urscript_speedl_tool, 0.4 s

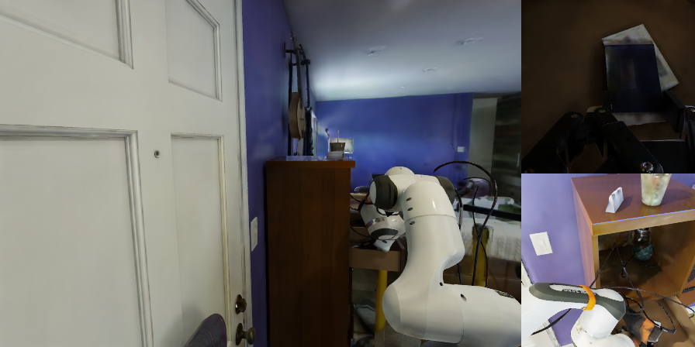R 526 575 1280, -20 72 66, 96 0 29, 52. Camera 100, 0 13 99, 100 3 0

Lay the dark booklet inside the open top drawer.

speedl(in_tool([0.001, 0.000, 0.000, 0.00, 0.00, 0.00]), a=5)
rq_move(219)
